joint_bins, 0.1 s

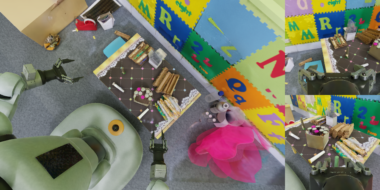R joints -105 58 42 122 12 -22 -34, 349 -192 110, 64 52 -56, 64 -77 1, 39. L joints 115 -80 -74 -137 -13 35 45, 301 332 193, 78 -20 -59, -27 -96 -3, 102. Camera 324 -96 977, 13 11 -99, 68 -73 0

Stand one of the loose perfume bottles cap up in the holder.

131 128 124 126 127 129 130 95 128 128 128 128 128 128 128 255
